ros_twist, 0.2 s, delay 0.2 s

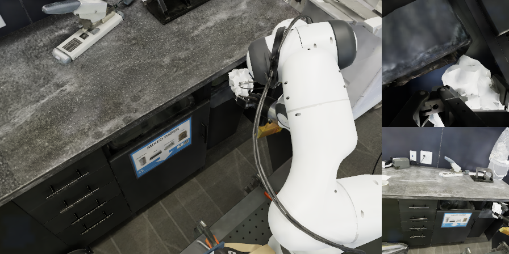R 531 -318 -133, 93 8 -36, 9 89 44, 59. Camera 6 334 942, 42 -32 -85, -61 -79 0

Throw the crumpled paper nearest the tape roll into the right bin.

twist: {linear: {x: 0.118, y: -0.048, z: 0.000}, angular: {x: -0.13, y: -0.12, z: -0.12}}
gripper: {position: 0.022}
